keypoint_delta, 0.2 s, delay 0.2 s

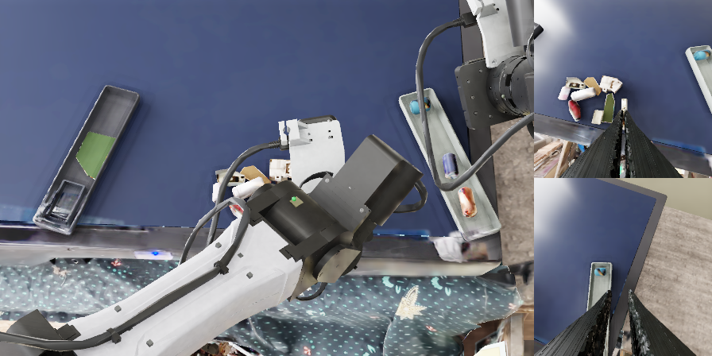R 198 750 540, -18 80 57, 96 1 28, 24. L 11 794 432, -7 74 66, 99 -2 12, 5. Camera 940, -4 87 50, 100 5 0

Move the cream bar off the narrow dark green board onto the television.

R500500500504500501496500499 L507507503507498500516498504
